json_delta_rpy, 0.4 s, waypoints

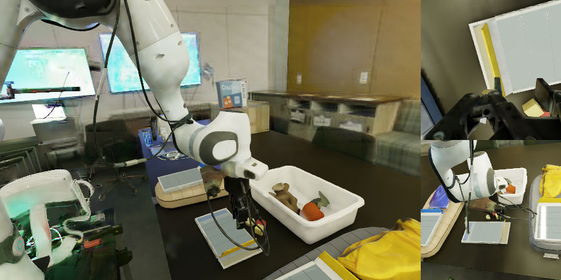R 560 31 108, 0 -2 -100, 24 97 -2, 45. Camera 299 -452 546, 34 89 -29, 92 -38 -7

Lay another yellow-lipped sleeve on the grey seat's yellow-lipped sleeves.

{"arm": {"position": {"x": -9.6, "y": -26.5, "z": -46.0}, "rotation": {"roll": 0.9, "pitch": 0.0, "yaw": 12.8}}}
